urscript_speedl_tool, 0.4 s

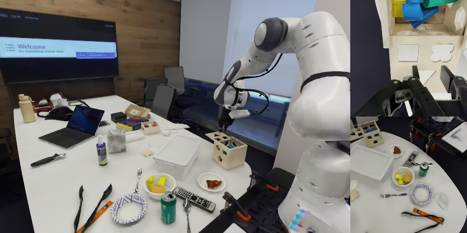R 319 474 1063, -9 98 15, -90 -2 -45, 36. Camera 662, 1 34 94, 100 -2 0

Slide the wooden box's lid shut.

speedl(in_tool([-0.112, 0.007, 0.044, -0.01, -0.19, 0.00]), a=5)
rq_move(150)
